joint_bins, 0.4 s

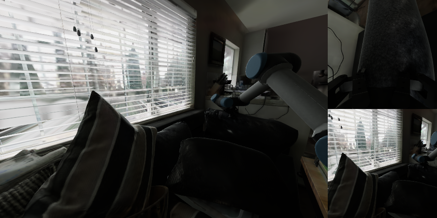R joints -225 -38 73 -124 -142 149, 487 -578 518, -56 -54 -62, 0 75 -66, 45. Camera 305 622 826, 66 -72 -21, -74 -67 -3

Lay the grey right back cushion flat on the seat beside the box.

132 124 139 126 127 137 134
